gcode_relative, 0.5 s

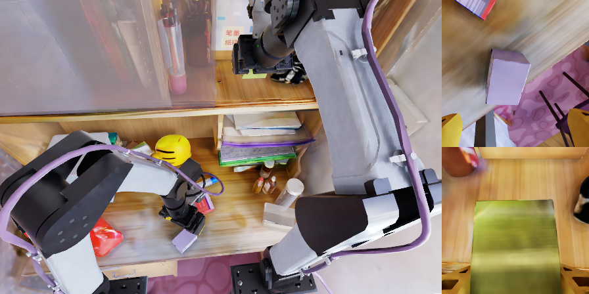R 386 -171 542, 67 4 -74, 5 -100 -1, 50. L 180 14 126, -15 -13 -98, -55 -81 19, 78. Camera -40 -34 807, 60 -11 -79, -11 -99 6

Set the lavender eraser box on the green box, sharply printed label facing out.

T1 G91 G1 X-0.4 Y-0.4 Z0.0 A0.0 B0.0 C-0.3 S46.3
T2 G91 G1 X-8.6 Y-12.8 Z-28.5 A5.5 B-0.4 C-10.6 S77.8
